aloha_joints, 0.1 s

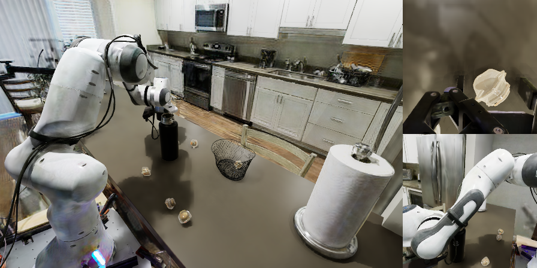R joints 25 33 10 -102 -7 133 75, 543 365 11, -2 -1 -100, 60 80 -1, 71. Camera -15 -498 594, 62 62 -48, 72 -70 4
[0.434, 0.582, 0.173, -1.778, -0.127, 2.328, 1.307, 0.80]

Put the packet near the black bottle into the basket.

[0.435, 0.568, 0.170, -1.799, -0.130, 2.348, 1.314, 0.79]
